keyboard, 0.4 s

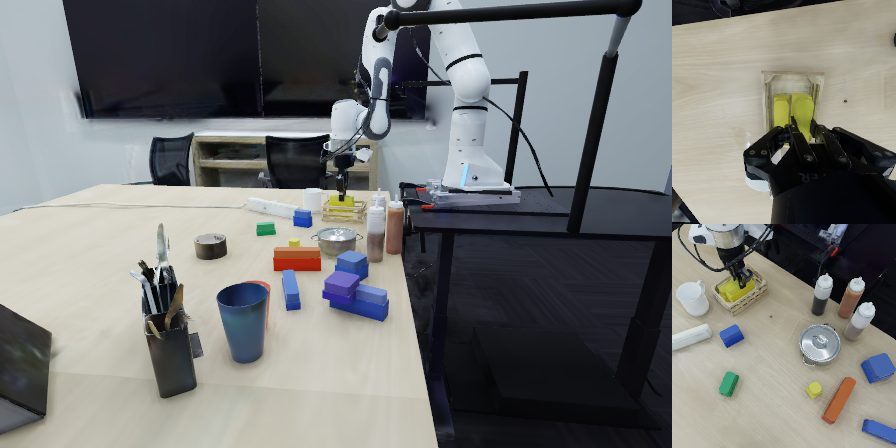R 25 340 1358, 0 100 1, -22 1 -98, 26. Camera 430, 0 31 95, 100 0 0

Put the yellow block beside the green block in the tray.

> a4 f9 w2 x26
